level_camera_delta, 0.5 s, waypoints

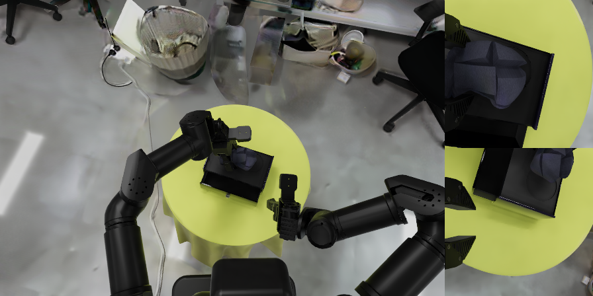R 194 1138 285, 2 91 42, 100 1 -6, 38. L 40 1177 464, 31 95 -3, -10 0 -100, 62. Camera 1279, 0 92 40, 100 1 0

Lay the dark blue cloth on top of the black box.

R500500500500500500501 L503506499500500500499
